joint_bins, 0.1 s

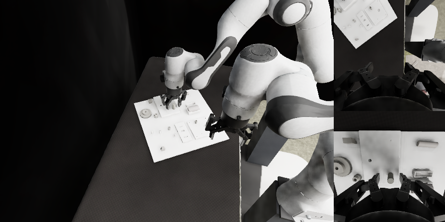R joints 11 31 5 -114 -4 145 29, 586 -81 44, 0 1 -100, -82 -58 0, 54. L joints 0 -41 1 -154 0 113 45, 329 251 306, 0 -1 -100, -100 -1 0, 85. Camera 407 676 890, 18 -63 -75, -96 -27 0

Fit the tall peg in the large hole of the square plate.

128 128 128 128 128 128 128 162 128 128 128 128 128 128 128 255
